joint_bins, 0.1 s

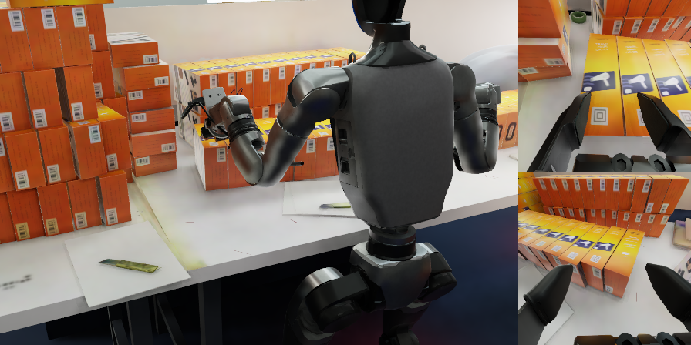R joints -3 -24 -62 -37 6 57 77, 229 -285 185, 90 33 -28, 33 -94 -6, 82. L joints -31 23 21 -20 -9 75 -24, 359 198 133, 83 -20 -52, -17 -98 11, 53. Camera -752 578 538, 84 -37 -40, -40 -92 0

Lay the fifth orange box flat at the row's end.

128 128 128 128 128 128 128 255 130 128 128 132 128 122 127 165
